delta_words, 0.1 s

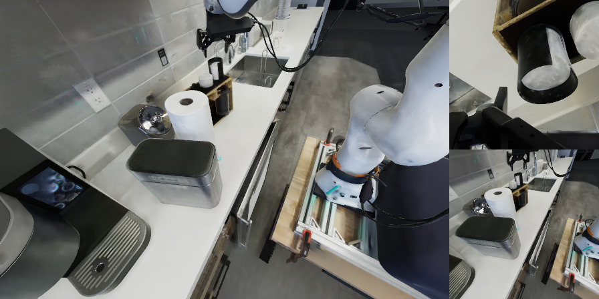R -57 235 729, -16 92 36, -92 -1 -38, 85. Camera 539, -6 76 65, 100 8 0

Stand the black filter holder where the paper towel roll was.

R left 2 up 1 away 6 tipaway 2 ccw 1 close 1
